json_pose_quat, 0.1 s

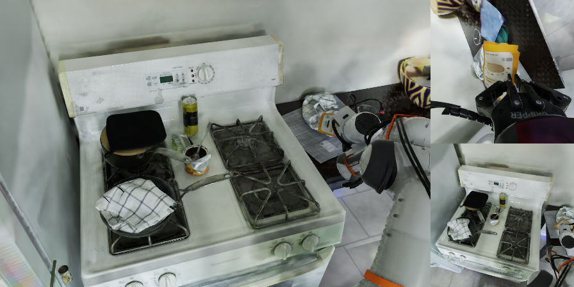R 703 -466 126, 57 -38 -73, -61 40 -68, 15. Camera -103 363 1039, 69 -25 -68, -33 -94 1
{"arm": {"position": [0.703, -0.466, 0.126], "rotation": [0.171, -0.443, 0.818, -0.324], "gripper": 0.015}}

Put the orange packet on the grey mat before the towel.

{"arm": {"position": [0.705, -0.470, 0.123], "rotation": [0.178, -0.446, 0.815, -0.325], "gripper": 0.000}}
